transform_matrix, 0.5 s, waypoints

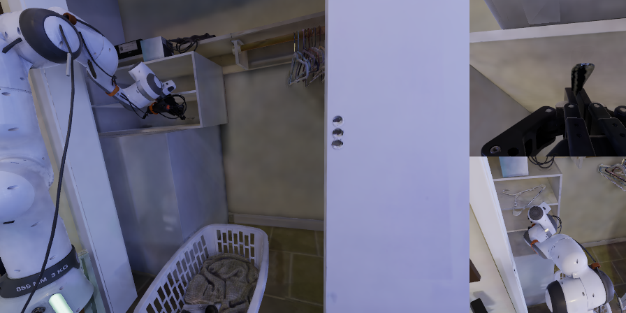R 636 375 872, 69 24 -68, -33 94 0, 8. Camera 81 -621 849, 67 71 -21, 71 -70 -10
matrix: -0.644 -0.328 0.691 0.636 -0.220 0.945 0.243 0.375 -0.733 0.004 -0.681 0.872; gripper: 0.008

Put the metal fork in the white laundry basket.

matrix: -0.816 0.012 0.578 0.526 0.043 0.998 0.040 0.214 -0.576 0.057 -0.815 0.872; gripper: 0.000
